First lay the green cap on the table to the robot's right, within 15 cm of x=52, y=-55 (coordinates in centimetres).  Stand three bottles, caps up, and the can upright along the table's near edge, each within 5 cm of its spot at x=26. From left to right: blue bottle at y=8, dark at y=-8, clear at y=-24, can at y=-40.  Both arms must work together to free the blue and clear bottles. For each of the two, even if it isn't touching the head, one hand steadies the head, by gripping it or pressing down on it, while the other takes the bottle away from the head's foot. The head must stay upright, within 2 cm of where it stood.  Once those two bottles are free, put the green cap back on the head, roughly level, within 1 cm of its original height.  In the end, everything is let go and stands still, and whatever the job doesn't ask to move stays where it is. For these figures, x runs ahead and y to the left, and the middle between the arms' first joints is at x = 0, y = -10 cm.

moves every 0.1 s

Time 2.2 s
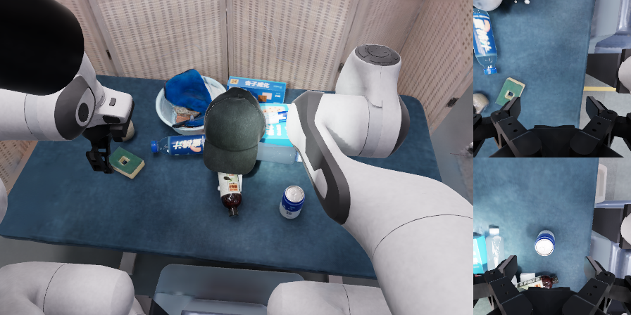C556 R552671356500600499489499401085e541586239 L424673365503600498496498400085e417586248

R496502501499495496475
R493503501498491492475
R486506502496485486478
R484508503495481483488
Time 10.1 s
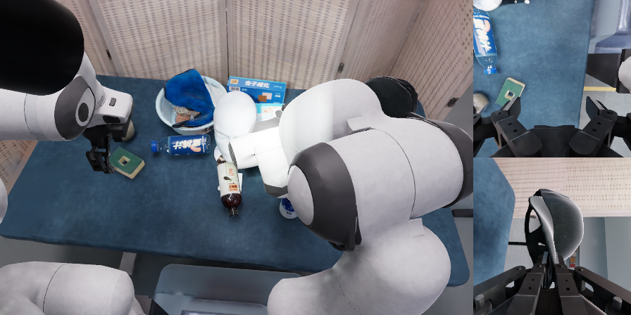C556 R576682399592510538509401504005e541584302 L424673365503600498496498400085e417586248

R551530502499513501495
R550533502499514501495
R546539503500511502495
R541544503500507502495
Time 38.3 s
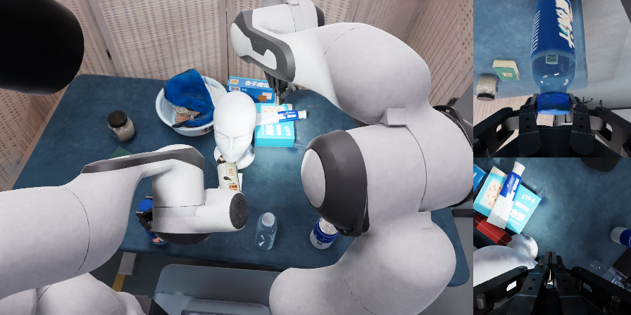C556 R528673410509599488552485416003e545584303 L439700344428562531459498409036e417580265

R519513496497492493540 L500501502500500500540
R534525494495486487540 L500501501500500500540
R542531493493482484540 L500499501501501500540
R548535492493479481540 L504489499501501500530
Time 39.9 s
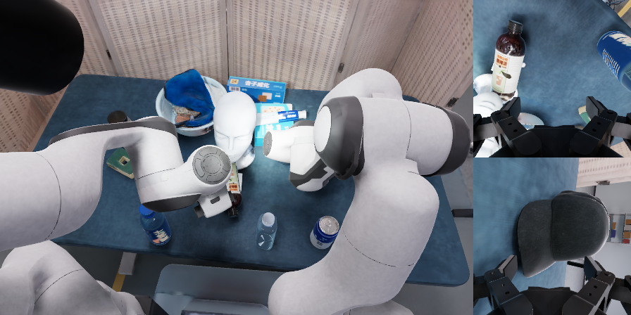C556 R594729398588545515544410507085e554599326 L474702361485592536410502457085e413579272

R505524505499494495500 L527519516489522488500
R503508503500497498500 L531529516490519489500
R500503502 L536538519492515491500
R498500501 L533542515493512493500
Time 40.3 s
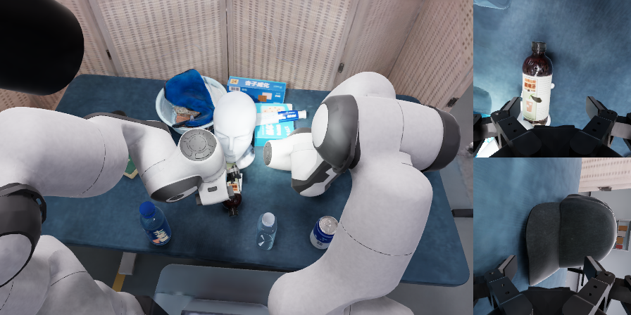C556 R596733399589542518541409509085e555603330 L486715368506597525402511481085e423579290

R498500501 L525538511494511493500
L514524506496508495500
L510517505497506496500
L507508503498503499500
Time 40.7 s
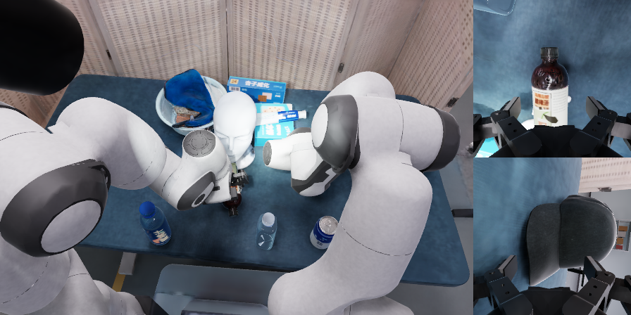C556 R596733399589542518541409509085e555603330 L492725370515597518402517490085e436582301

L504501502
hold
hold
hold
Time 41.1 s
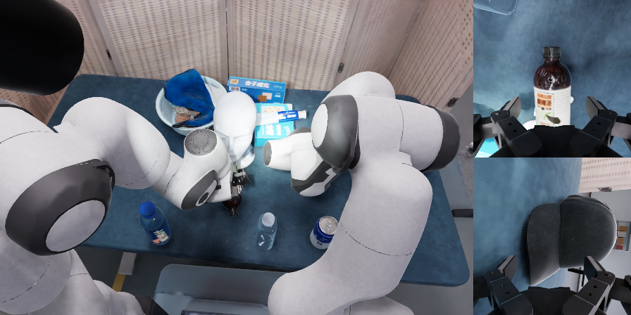C556 R595733399589542518541409509085e555603330 L492725370515597518402517490085e437583302

hold
R507502500 L501506501
R515504501 L502513501
R521506502 L504521503
R521506504 L506524504
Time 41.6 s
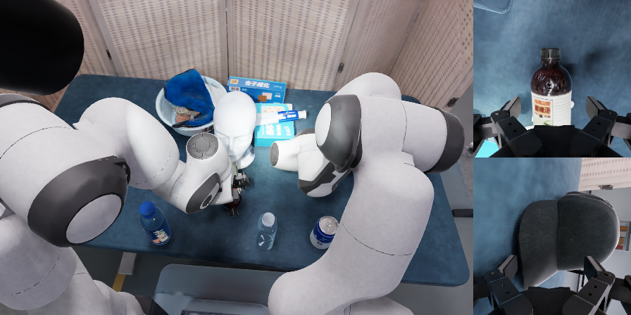C556 R602734399589542518541409509085e557603330 L493731371514597517402516490085e441585305

R516505506 L505523505
R514504505 L505522505
R508503503 L504518504
R503502502 L504514503
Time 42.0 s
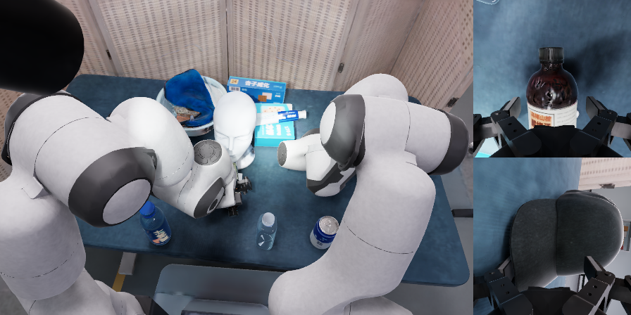C556 R606735400589542518541409509085e559605331 L495739372514597517402516491085e447589312

R499501502 L502507502
L501502501
hold
hold
hold
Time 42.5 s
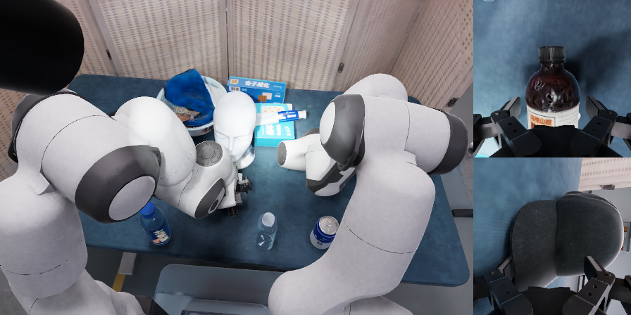C556 R606735401589542519541409509085e559605331 L495740373515597517402516491085e448590314

hold
hold
hold
hold
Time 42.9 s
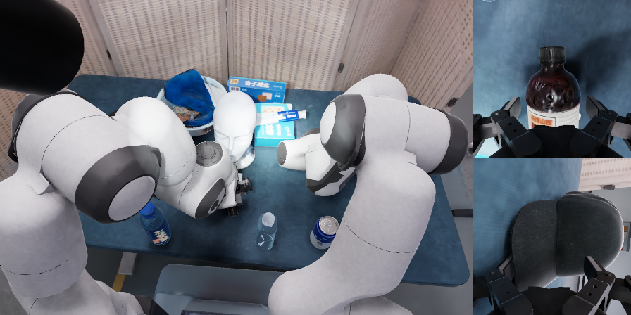C556 R606735401589542519541409509085e559605331 L495740372515597517402516491085e448590314

R500495500500500499460 L500500500500500499460
R500490500501500497460 L500500500500500499460
R500486499501500495460 L499501500500500500460
R499485498501500495460 L500501500500500500460
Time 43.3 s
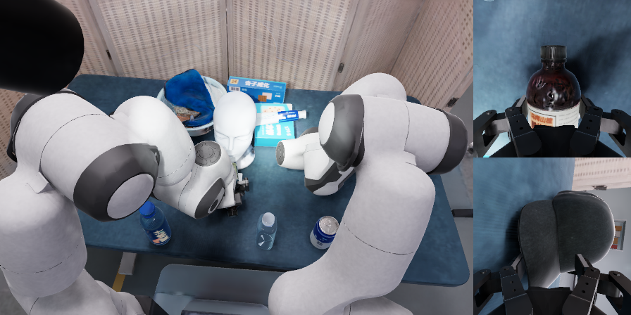C556 R606731401591538519537407508058e558604331 L495740373515597518402517491061e448590314

R498486498501500495460 L499500493500500500460
R499485499502500495460 L498499487500500500460
R499485499502500495460 L495497479500500500460
R499486499501500495466 L494494476500500500460
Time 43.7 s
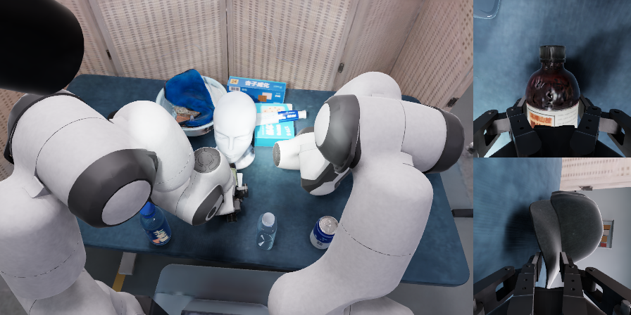C556 R606726401593530519530405506020e556603330 L494740366515597517402516491060e446589312

R499485499501500495476 L493489482496499498490
R499485499501500495485 L494485488491498496490
R496483499501498497491 L491477496484497494490
R495478499501497498493 L488472497479496492490
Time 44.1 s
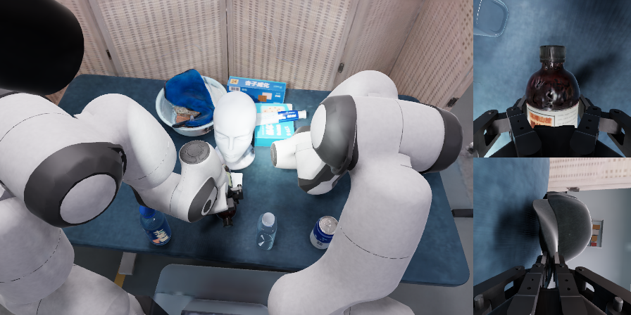C556 R606719401595524521523403505007e554600327 L490736362518598504403519484060e437585310

R492463500501494499493 L487469497474496490490e475488479
R489452500501492500494 L483467503473496489490e480492486
R482442499502490499495 L479475512476497490490
R477440497502489499495 L478485512478497491490
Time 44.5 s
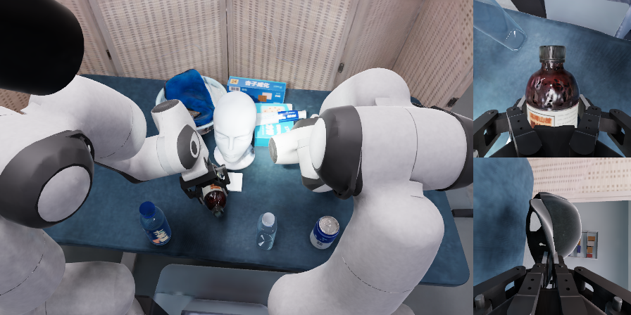C556 R600699402592522532521402506005e549589311 L482725363532590470407523470060e428583308

R466447494502488499495 L478487512477497491490
R458452492501487499495 L475483516476496492490
R451459490502486498495 L472482518476496492490
R448463489502485498495 L473484516477497492490
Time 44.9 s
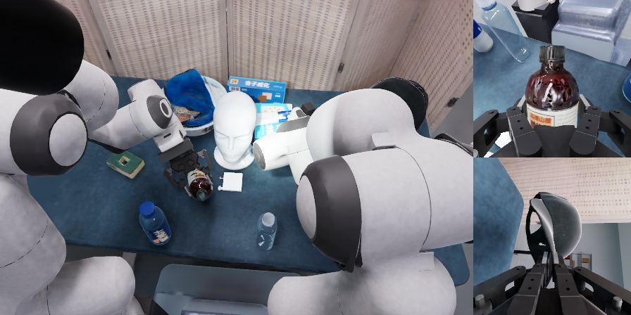C556 R581679400584519550518402507005e541580288 L472719368545570445413522456060e419589322

R447468488502486498495 L474484515477497492490
R446469488502487499495 L474482516477497493490
R444470488502487499495 L473481517476497492490e481531536
R444470488502486498495 L472483517476497492490e480534535
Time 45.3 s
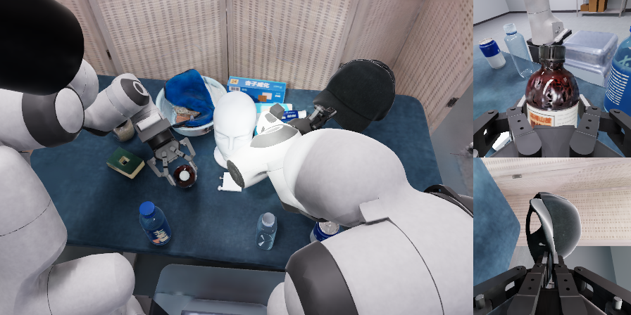C556 R558666396573515567513401508005e536579268 L460713373555542428418514445060e410601337

R444474487502486498496 L473483516476497492490
R443478488502485499496 L473482517477496492490
R439482489503482498496 L474481516479496492490
R439485489503479497496 L476483515481497493490
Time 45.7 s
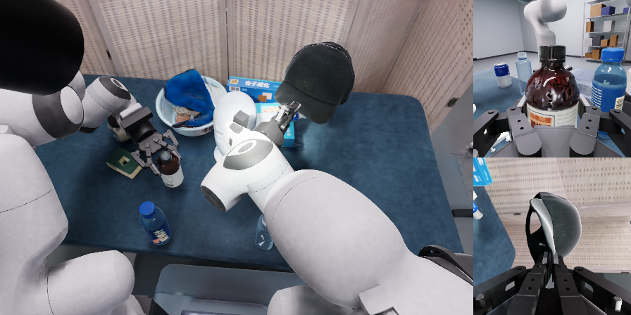C556 R532657392554510584508401507005e536581253 L450708379562512423422504438060e402615348

R438494490504475497496 L485487511486498495490
R439499492504474498496 L491490508491499496490
R445503493504476498496 L496493504496499498490
R451502494503479498496 L497494501
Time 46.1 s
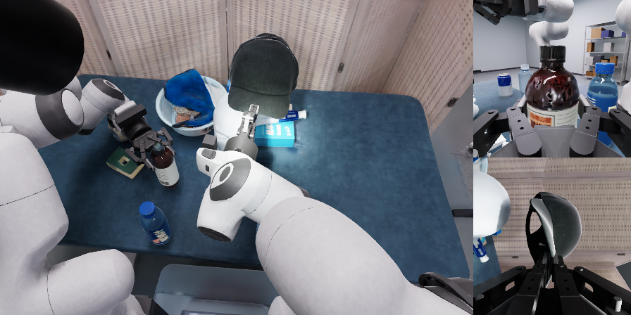C556 R507657389522504597502400504005e537583247 L446705382564500423423501436060e398622351

R466501496502485499496 L499496501
R477502497502490499496 L499496500
R490501499501496500496 L499496500
R496501499 L499496500
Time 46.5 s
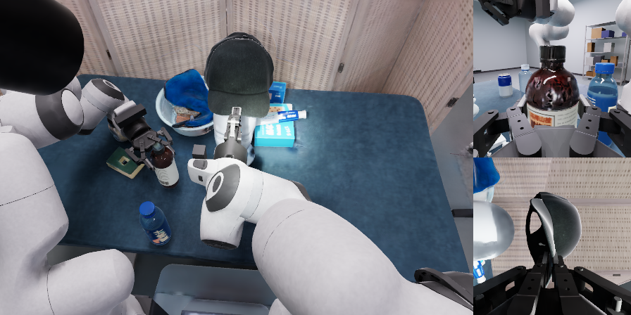C556 R499657388510502599500400502005e538582248 L446705382564500423423500436060e398622351

L499496500
L499498500
hold
hold
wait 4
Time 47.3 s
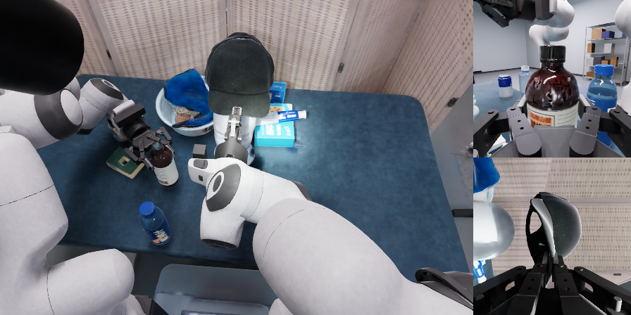C556 R499657388510502599501400502005e538582248 L446704382564500423423500436060e398622351

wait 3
R499510498
R499521496500499500496
R498538493500498500496
R497546492501498500496
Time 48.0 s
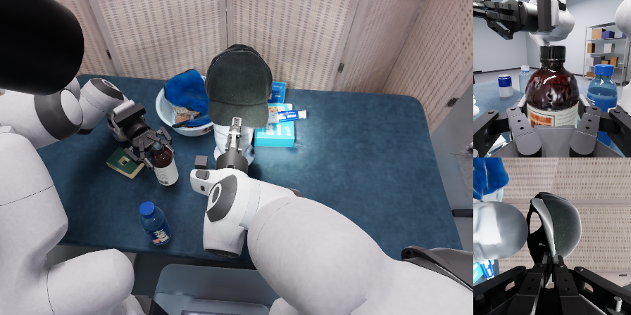C556 R499668386508503600501400503005e536581255 L446705382564500423423500436060e398622351

R497546490
R496541489
R497534488
R497531487
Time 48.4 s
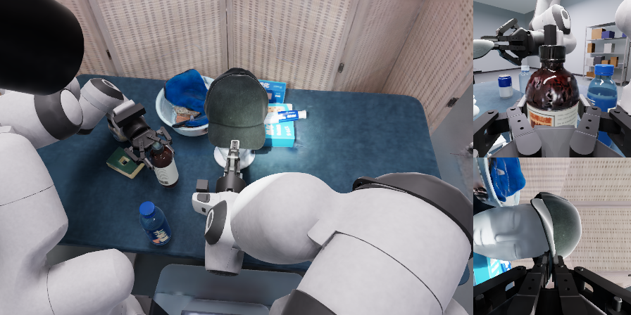C556 R498684381508502600500400502005e531579272 L446705382564500423423500436060e398622351

R498526488
R498523489
R498519490
R498519491
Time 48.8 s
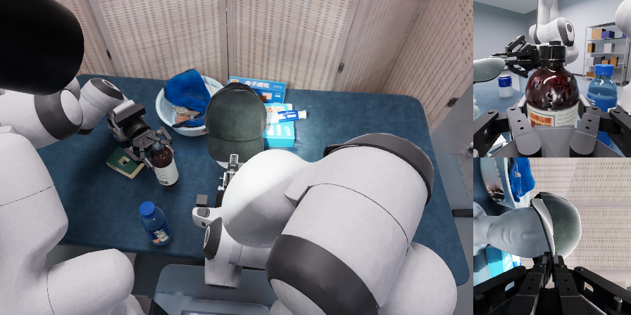C556 R497694376508502600500400502005e528581286 L446705382564500423423500436060e398622351

R498518494
R499518497502500500495
R498519500504500500495
R499522500504500500495
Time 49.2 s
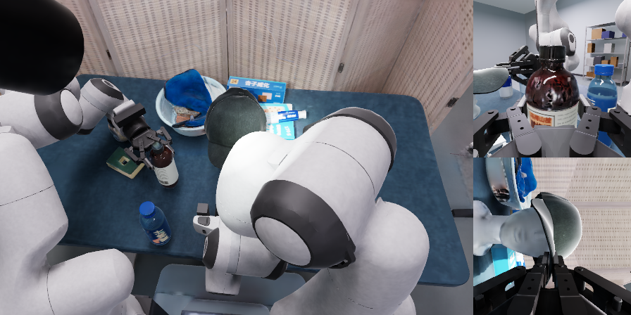C556 R497700375508497600500400497005e524586301 L446705382564500423423500436060e398622351

R499521501503500500495
R499519500
R499512500
R499507499
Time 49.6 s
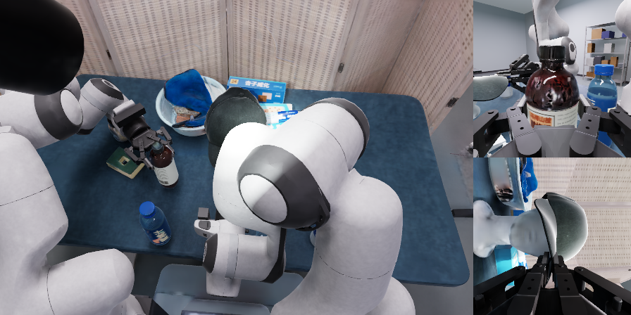C556 R497705376508494600500400494005e522592312 L446705382564500423423500436060e398622351

R499504499
R499504499
R499504499
R499504499
R499504499
R500503499
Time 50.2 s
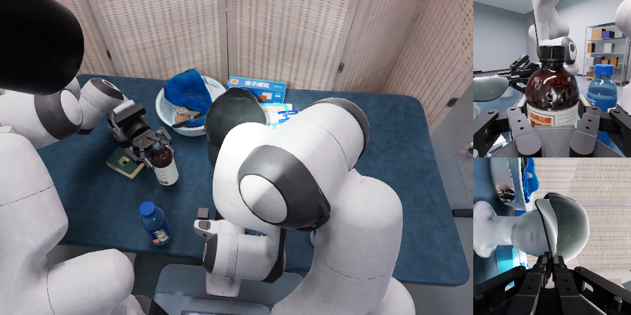C556 R497705375508495600500400495005e522592312 L446705382564500423423500436060e398622351

R500502499
hold
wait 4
R500500500501500500540
R500500501501500500540
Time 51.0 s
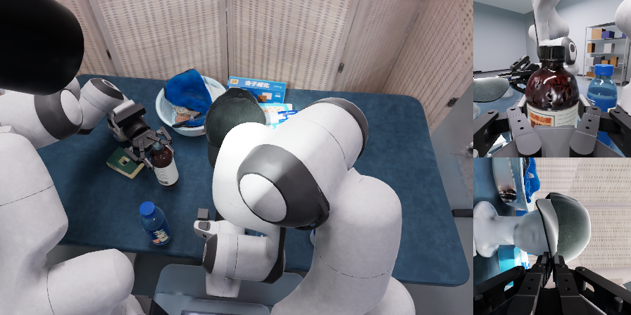C556 R497706375508496600500400496011e521593313 L446705382564500423423500436060e398622351

R500499501501500500540
R500494502502500500540
R499497492501500499540
R499500483500500499540
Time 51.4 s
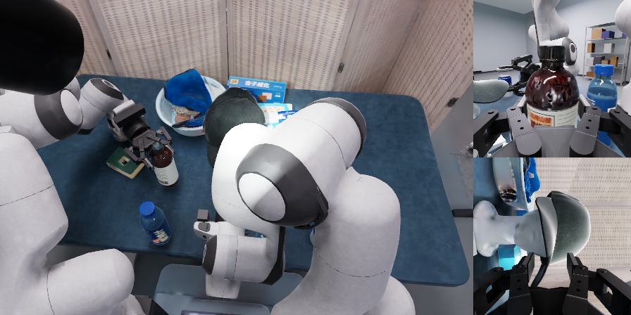C556 R497706373508496600499400496047e521593313 L446705382564500423423500436060e398622351

R500498472500500500540
R502496469500501501533
R514488483496510503524
R523480498492519505515
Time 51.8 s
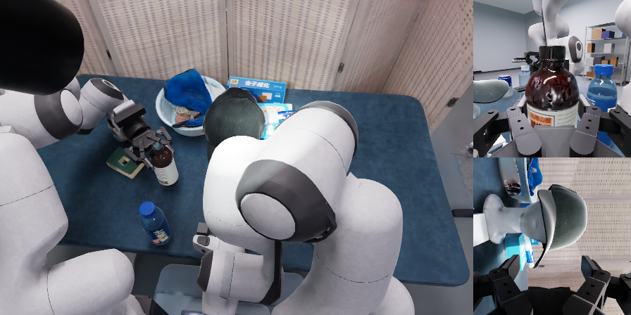C556 R501704365517501599502400500082e520590304 L446705382564500423423500436060e398621351

R529471512489525506506 L510499493
R531470512488525506500 L519499486
R534472511488525506500 L535499474501500502490
R534472512488525506500 L544499467
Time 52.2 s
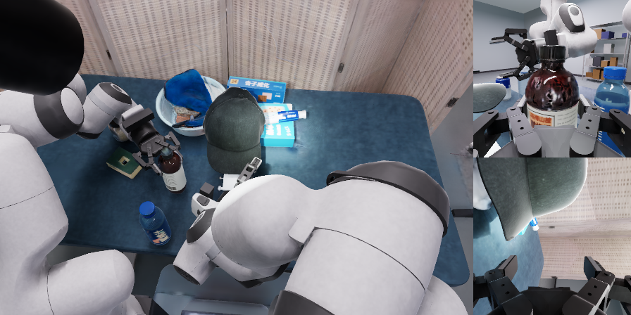C556 R514692369550519584514402514085e529580272 L455704375563500423423500437060e401617349

R535475512487525506500 L549499459
R536477512487525506500 L548501455501499502490
R541480513488523508500e511499491 L542503449
R546482512488522510500e511499494 L538502446
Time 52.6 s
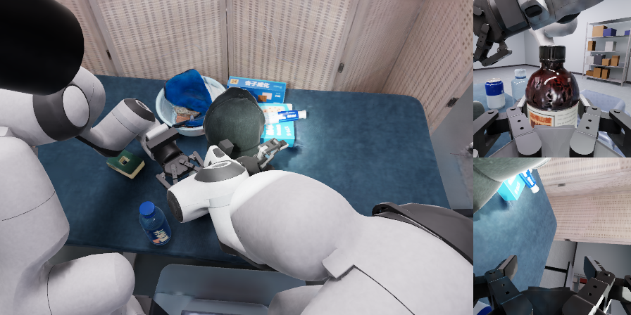C556 R530683374572539557532408522085e533580262 L474704356563502422422499437060e409607343

R555486513489518512500 L530506451
R558489513491516513500 L524513459
R555494511493513513500 L512518479
R548496510493512511500 L504520493
